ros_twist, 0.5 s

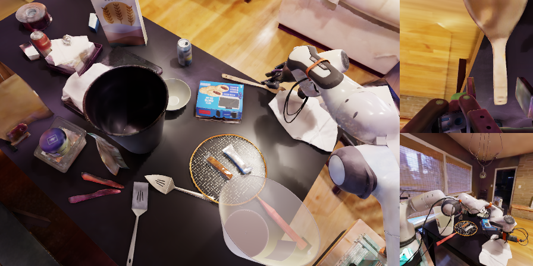R 743 -453 58, 64 18 -75, -34 94 -7, 44. Camera 373 244 959, 35 -30 -89, -65 -76 0

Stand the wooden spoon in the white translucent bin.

twist: {linear: {x: 0.017, y: 0.005, z: -0.024}, angular: {x: -0.04, y: -0.01, z: 0.03}}
gripper: {position: 0.043}
